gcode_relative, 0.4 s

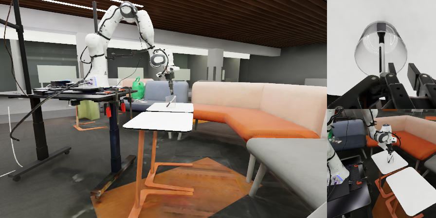R 543 170 115, 12 3 -99, -23 97 1, 25. Camera 859 -1233 256, -26 95 -19, 96 27 0

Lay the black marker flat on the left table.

G91 G1 X-0.2 Y-16.5 Z-3.3 A1.9 B-8.3 C-0.4 S24.1
